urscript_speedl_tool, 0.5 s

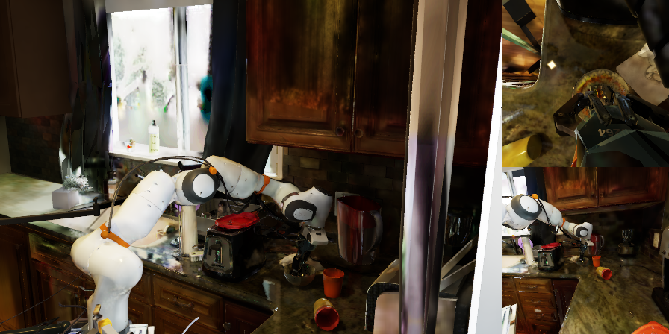R 171 763 1619, -25 96 12, 45 1 89, 33. Camera 810, 0 22 98, 100 0 0

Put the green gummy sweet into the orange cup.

speedl(in_tool([0.002, 0.001, 0.007, 0.00, 0.00, 0.02]), a=5)
rq_move(158)
